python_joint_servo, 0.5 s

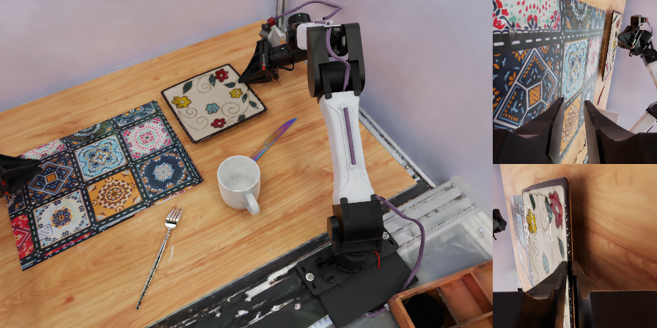R joints -22 153 121 -33 -65 12, 542 -355 21, 50 77 -40, 1 -46 -89, 7. L joints 6 130 78 10 57 -45, 491 198 55, 49 -79 -37, 9 -38 92, 22. Camera -147 -38 721, 51 -23 -83, -46 -89 -4
right.servo_j([-0.377, 2.675, 2.110, -0.574, -1.128, 0.204])
right.gripper.move(0.007)
left.servo_j([0.099, 2.264, 1.354, 0.166, 0.987, -0.781])
left.gripper.move(0.022)

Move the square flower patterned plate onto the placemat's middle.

right.gripper.move(0.000)
left.servo_j([-0.307, 2.200, 1.267, 0.462, 0.547, -1.072])
left.gripper.move(0.026)
